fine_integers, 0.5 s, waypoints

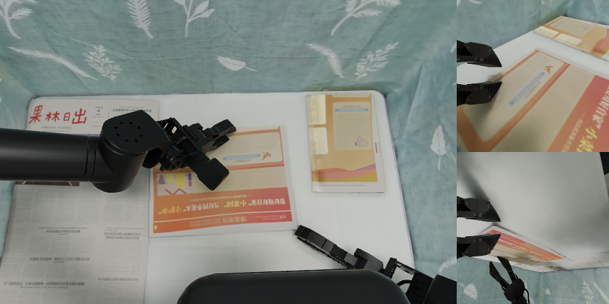R 157 -149 23, 52 68 -51, 31 40 86, 24. L 420 20 24, 44 -52 -73, -46 57 -68, 29. Camera 156 29 761, 28 -1 -96, -5 -100 0
15668,-14886,2301,8047,23507,13401,2446,42012,2043,2429,-9154,25484,-10000,2885

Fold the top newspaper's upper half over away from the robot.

16709,-14058,2225,8110,23645,13195,2538,41840,2251,2254,-9225,25579,-9876,2970
